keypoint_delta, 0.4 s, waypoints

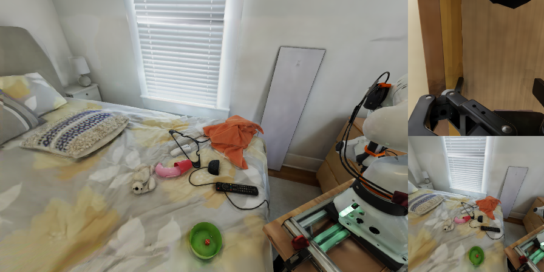R 1153 704 713, 90 37 -23, -35 93 11, 89. Camera 667, 2 56 83, 100 -3 0

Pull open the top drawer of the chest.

R508508503501499504500499499
